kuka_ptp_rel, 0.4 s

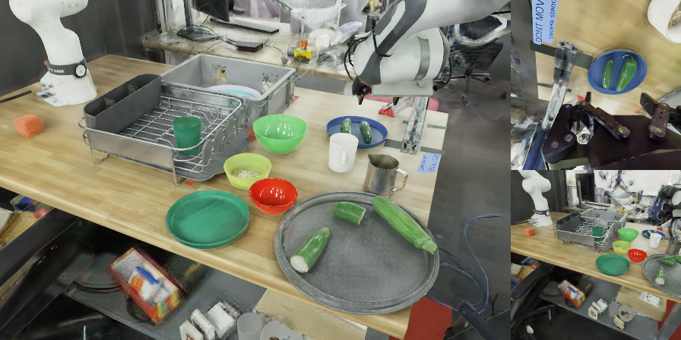R joints -26 48 1 -89 -6 166 5, 744 -339 141, 41 -21 -89, 44 90 -1, 88. Camera -47 369 602, 76 -33 -56, -40 -92 0

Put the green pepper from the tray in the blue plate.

PTP_REL {A1 -0.01, A2 0.01, A3 0.03, A4 0.01, A5 -0.07, A6 -0.01, A7 0.05}
